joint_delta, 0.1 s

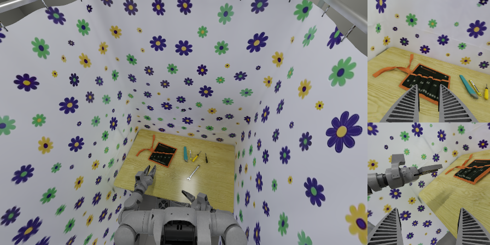R joints -143 4 9 -166 5 -43 66, 169 31 184, 40 87 -30, 65 -50 -57, 119. L joints 124 -6 -24 -169 -28 55 -9, 382 243 164, 88 -14 -46, -3 -97 24, 41. Camera -62 -25 1293, 62 2 -79, 3 -100 -1

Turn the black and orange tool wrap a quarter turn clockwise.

L328607434536451672471493
